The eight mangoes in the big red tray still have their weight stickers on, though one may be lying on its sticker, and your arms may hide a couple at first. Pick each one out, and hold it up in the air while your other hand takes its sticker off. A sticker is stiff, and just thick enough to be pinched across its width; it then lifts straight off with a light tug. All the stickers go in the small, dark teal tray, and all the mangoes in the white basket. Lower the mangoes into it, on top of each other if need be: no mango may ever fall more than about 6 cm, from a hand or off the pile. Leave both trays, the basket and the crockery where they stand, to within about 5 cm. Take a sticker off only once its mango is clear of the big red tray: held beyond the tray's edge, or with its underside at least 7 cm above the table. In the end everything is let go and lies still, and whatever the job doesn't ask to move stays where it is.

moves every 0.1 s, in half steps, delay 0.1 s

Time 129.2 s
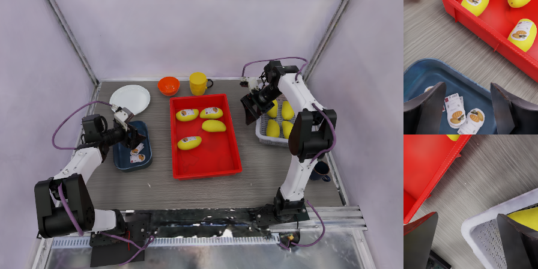C558 R550697387450586506558528577077 L444699372563540566573497432058

R310490477517424548500 L509482504506506500500
R310500477515424547500 L505488503504504499500
R314510484515426547500 L502494500
R320510488517426548500
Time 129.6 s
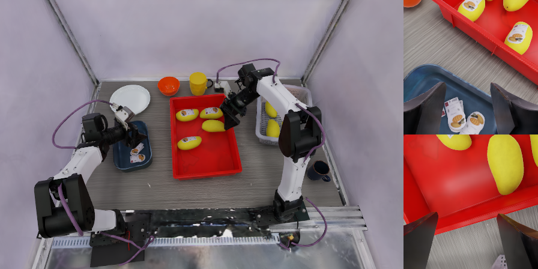C558 R524698381436576489520531593077 L445697373566539565571498429058

R328518488517426548500
R333528485516426549500
R358540481514436545500
R384548477509444539500
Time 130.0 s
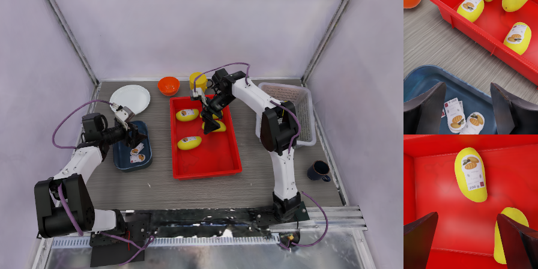C558 R500704380430565470481524595077 L445697373566538565571498429058

R427540480505464528500
R453526488505478522500
R475508492502488515500
R481500493499494512500
